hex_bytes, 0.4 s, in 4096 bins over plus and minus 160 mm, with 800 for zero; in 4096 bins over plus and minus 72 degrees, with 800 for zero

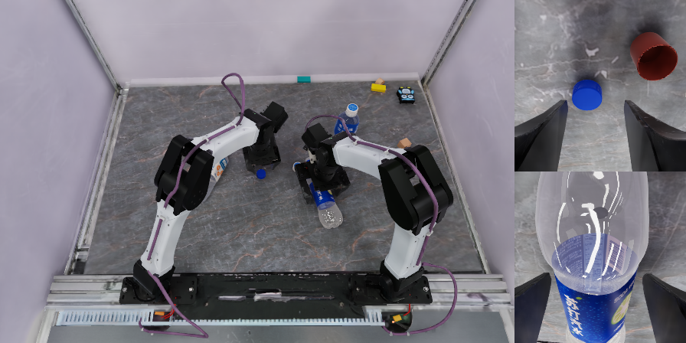R 165 926 442, -4 99 11, 97 1 25, 85. L -12 912 534, -2 97 26, 98 -4 21, 51. Camera 948, -3 87 49, 100 3 0

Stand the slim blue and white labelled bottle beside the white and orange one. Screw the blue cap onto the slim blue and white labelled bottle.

8007FD7FD8078068007CD8047FB805800800800E50
